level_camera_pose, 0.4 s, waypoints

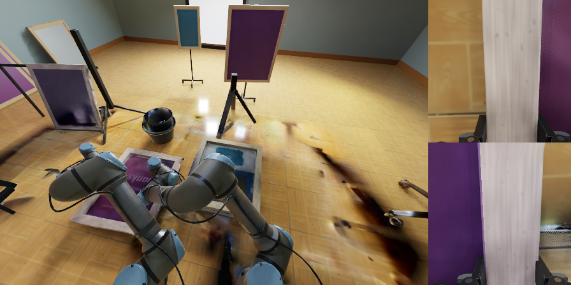R -325 1053 571, 0 100 0, 97 0 -26, 51. L -750 1054 676, 0 100 0, 97 0 -24, 51. Camera 1145, 1 71 70, 100 -2 0
R419763393500600500597500474051 L312764419500600500597500476051

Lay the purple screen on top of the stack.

R425745394500600500597500474011 L318745420500600501597500476011
